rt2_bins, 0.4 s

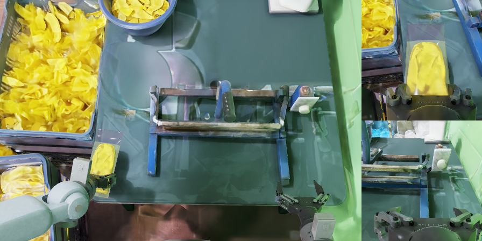R 313 -326 131, 79 0 -62, -1 -100 -1, 103. L 365 259 54, 41 -8 -91, -21 -98 -1, 75. Camera 115 14 1306, 32 -1 -95, -2 -100 0

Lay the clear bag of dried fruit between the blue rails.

0 128 128 128 128 128 128 0 128 128 138 128 128 128 170
